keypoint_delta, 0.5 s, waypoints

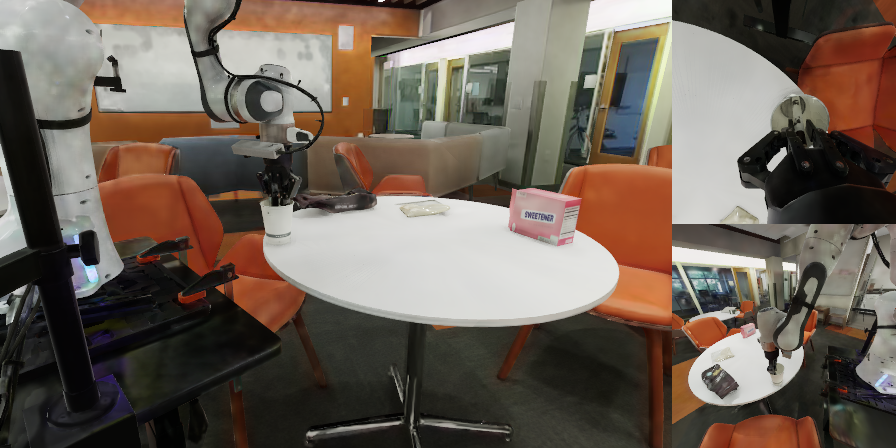R -148 274 1006, -1 100 0, -83 0 55, 27. Camera 366, 0 30 95, 100 0 0

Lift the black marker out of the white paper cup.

R500470499477500516522501486
